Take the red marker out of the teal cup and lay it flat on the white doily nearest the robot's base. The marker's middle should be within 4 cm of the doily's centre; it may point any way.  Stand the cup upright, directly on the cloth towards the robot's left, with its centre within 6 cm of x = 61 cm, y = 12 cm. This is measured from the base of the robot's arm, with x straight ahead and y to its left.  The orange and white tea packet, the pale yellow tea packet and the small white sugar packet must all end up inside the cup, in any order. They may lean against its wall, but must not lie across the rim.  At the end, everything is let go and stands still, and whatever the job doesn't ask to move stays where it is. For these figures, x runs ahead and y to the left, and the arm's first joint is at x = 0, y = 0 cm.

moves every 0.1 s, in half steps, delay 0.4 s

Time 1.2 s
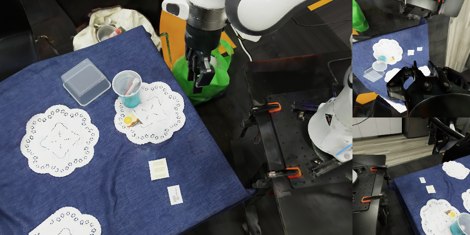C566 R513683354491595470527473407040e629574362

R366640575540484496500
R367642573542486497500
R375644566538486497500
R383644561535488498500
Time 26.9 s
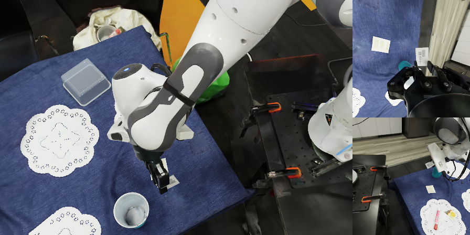C566 R494733304518585450544448427037e565594355

R463478467451430547490
R461480466450432548490
R458486464451434551490
R456492464452436554490
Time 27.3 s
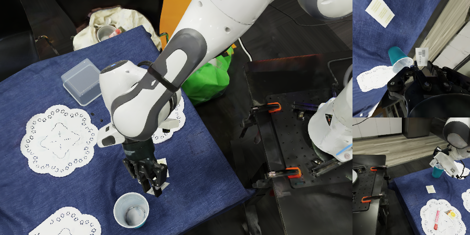C566 R490729300522576439577449463037e561598361

R457506466455442551490
R458520467457448548490
R474522480473464531490
R487520491485476517490
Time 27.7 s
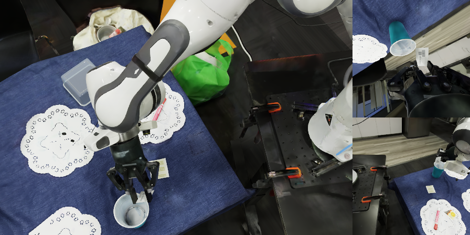C566 R484725294525565429595468503037e556606368

R500512500495486506490
R506504505501488503490
R511500508503490499490
R515500510505490498490
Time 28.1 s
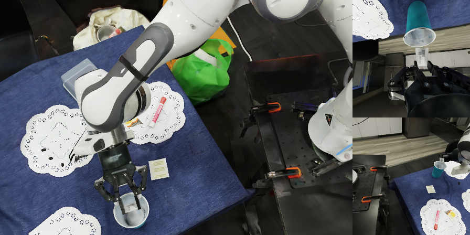C566 R476726288527555421595498531037e550619372

R512502506505494498490
R511504506504496497490
R507504504
R505502503
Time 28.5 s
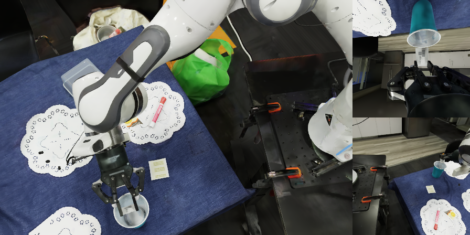C566 R475727287528553420594501534037e549622373

R501502503
hold
hold
hold
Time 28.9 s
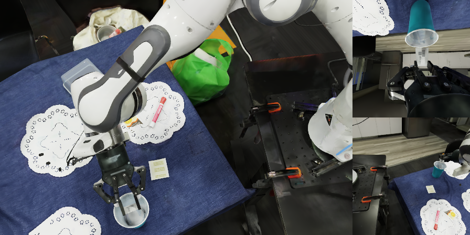C566 R477727288530554421593501537037e549622373

hold
hold
hold
hold
hold
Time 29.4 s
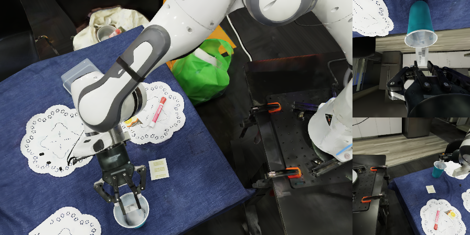C566 R477727288531554421593500536037e549622373

hold
hold
hold
hold
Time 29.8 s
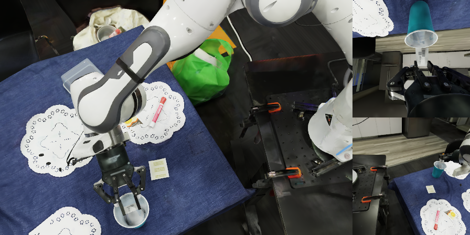C566 R476728288531554422593500536037e548622372

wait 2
R497530501
R490560502
R488580501
R487594495
R486586493
R482576491495500506490
R480554490496502507490
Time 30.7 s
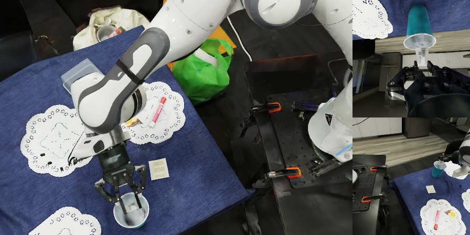C566 R477730289531555423593498537036e548623372

R480534492496502507490
R481522493496500507490
R483516493497500510490
R485516494496500507514
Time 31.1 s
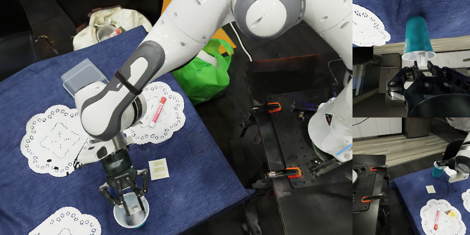C566 R478741289533555423593496537036e545629371

R488516494496500507508
R489516494497500505508
R492512494
R494506495
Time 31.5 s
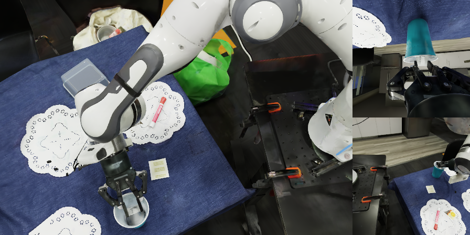C566 R477742289532555423593496536036e545631371

R496500495
R497496496
R499494497
R501494498
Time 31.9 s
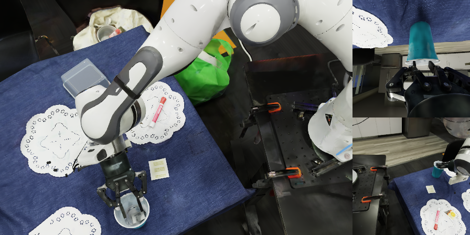C566 R476744289531555423593499537044e544633371

R502496501
R504498502
R502464513502500501532
R502430522504500502532
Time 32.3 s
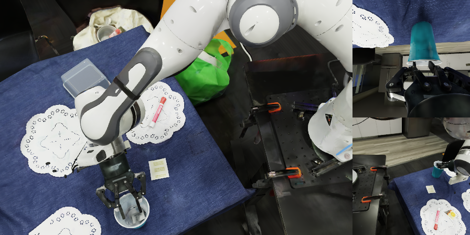C566 R475744288531555422593500537044e544634370

R501448575522498514529
R507478625542494524520
R514514660562490532511
R519536672574486536500
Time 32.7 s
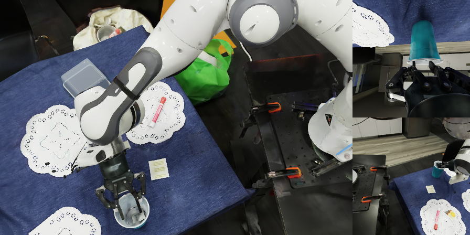C566 R474743288530555422593501537051e544633371

R522544669579482539500
R522544662583480539500
R520544661582478538500
R519542663583478536500
